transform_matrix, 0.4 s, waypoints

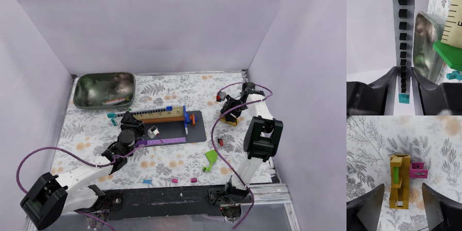R 406 -356 67, 26 40 -88, 89 -46 5, 62. L 346 153 202, 97 -14 -19, -20 -2 -98, 22. Camera -81 -27 966, 48 -3 -88, -4 -100 1
right matrix: 0.384 0.886 0.260 0.406 0.790 -0.461 0.404 -0.356 0.478 0.050 -0.877 0.067; gripper: 0.062
left matrix: -0.135 -0.198 0.971 0.346 -0.990 -0.015 -0.141 0.153 0.043 -0.980 -0.194 0.202; gripper: 0.022

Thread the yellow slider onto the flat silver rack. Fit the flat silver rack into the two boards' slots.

right matrix: 0.474 0.870 0.132 0.401 0.844 -0.492 0.215 -0.350 0.252 0.009 -0.968 0.064; gripper: 0.063
left matrix: -0.135 -0.197 0.971 0.346 -0.990 -0.016 -0.141 0.153 0.043 -0.980 -0.193 0.202; gripper: 0.000
